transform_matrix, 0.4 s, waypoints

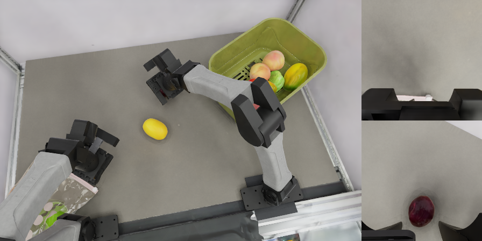R 422 -36 31, 43 25 -87, 51 -86 1, 74. L 154 267 53, 5 -2 -100, -63 -78 -1, 36. Camera -10 10 826, 37 -8 -92, -19 -98 1
right matrix: 0.744 0.508 0.434 0.422 0.443 -0.861 0.249 -0.036 0.500 0.007 -0.866 0.031; gripper: 0.074
left matrix: 0.778 -0.626 0.045 0.154 -0.626 -0.780 -0.022 0.267 0.049 -0.012 -0.999 0.053; gripper: 0.036

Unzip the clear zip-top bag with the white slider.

right matrix: 0.704 0.569 0.426 0.377 0.490 -0.823 0.288 -0.024 0.514 0.006 -0.858 0.092
left matrix: 0.796 -0.605 0.023 0.148 -0.604 -0.796 -0.026 0.255 0.034 0.006 -0.999 0.019
